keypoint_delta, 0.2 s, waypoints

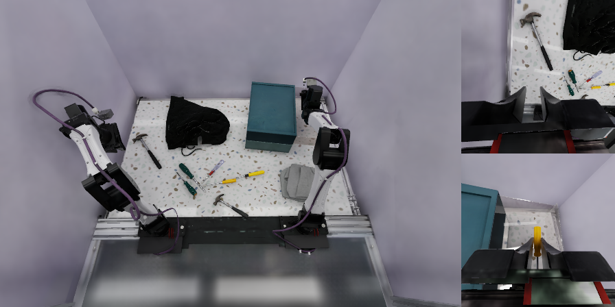R 406 829 778, 26 40 88, 95 -29 -14, 17. L -468 761 455, 1 91 42, 97 -11 20, 30. Camera 964, 0 87 49, 100 0 0

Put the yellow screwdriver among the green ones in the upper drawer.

R507518499514502495482511501 L500499501499501500499501499
